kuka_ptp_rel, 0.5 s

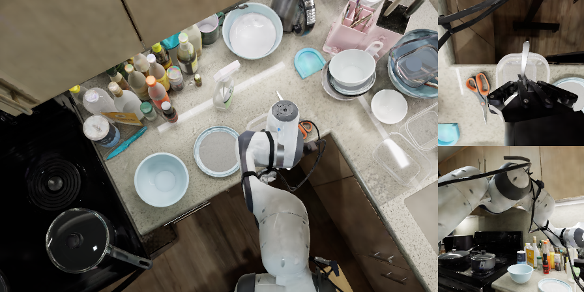R joints -18 43 -13 -86 5 120 -33, 583 -338 45, -17 -1 -99, -4 100 0, 9. Camera 487 -62 1303, 16 -8 -98, -46 -89 0

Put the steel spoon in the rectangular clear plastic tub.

PTP_REL {A1 -0.04, A2 0.42, A3 -0.02, A4 0.83, A5 0.07, A6 -0.92, A7 -0.04}
GRIP(34.4)
